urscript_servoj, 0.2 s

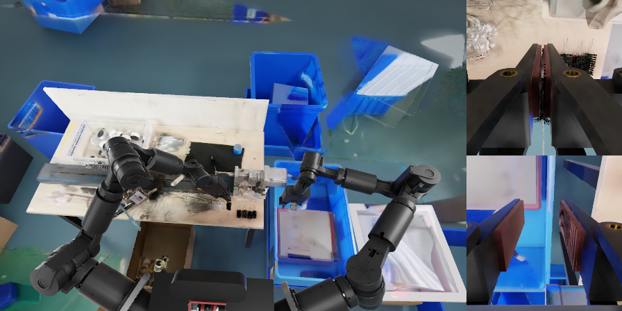R joints -17 30 25 -113 84 85 -105, 395 -289 134, 11 0 -99, 0 100 0, 32. L joints -55 91 -129 100 -1 16 -54, 424 -10 106, 6 -39 -92, 6 -92 39, 2. Camera -89 -45 1320, 53 2 -85, 6 -100 2
servoj([-0.2986, 0.5254, 0.4328, -1.9792, 1.4734, 1.4777, -1.8244]) # right
rq_move(161) # right
servoj([-0.9547, 1.5868, -2.2506, 1.7457, -0.0252, 0.2829, -0.9439]) # left
rq_move(249) # left

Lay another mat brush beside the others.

servoj([-0.8331, 1.6825, -2.2459, 1.6549, -0.0167, 0.2231, -0.9544]) # left
